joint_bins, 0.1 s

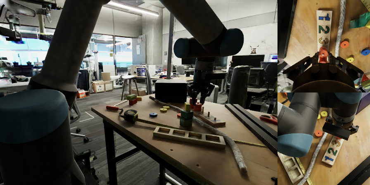R joints -194 -66 99 -125 -82 104, 631 17 59, 7 14 -99, -89 46 0, 33. Camera -1 -319 250, 61 76 -21, 78 -63 -2

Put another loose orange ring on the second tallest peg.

128 128 127 129 127 128 140
